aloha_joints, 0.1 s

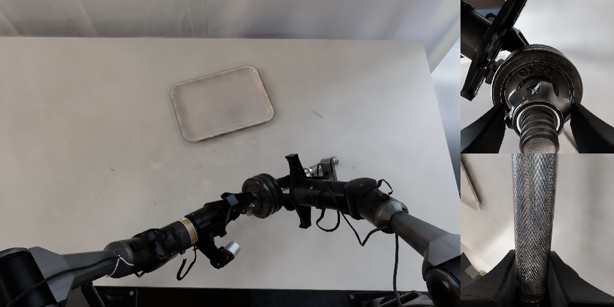R joints 14 89 -34 89 31 7, 265 -73 104, 30 65 -69, -80 -22 -56, 24. L joints -56 84 -20 6 -37 90, 214 5 148, 51 -75 -42, -15 40 -90, 55. Camera -14 21 930, 41 1 -91, 1 -100 -1
[-0.974, 1.465, -0.343, 0.108, -0.645, 1.571, 0.55, 0.246, 1.561, -0.593, 1.552, 0.541, 0.126, 0.25]

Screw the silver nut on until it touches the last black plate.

[-0.974, 1.465, -0.343, 0.109, -0.645, 1.568, 0.50, 0.239, 1.554, -0.605, 1.554, 0.547, 0.134, 0.00]
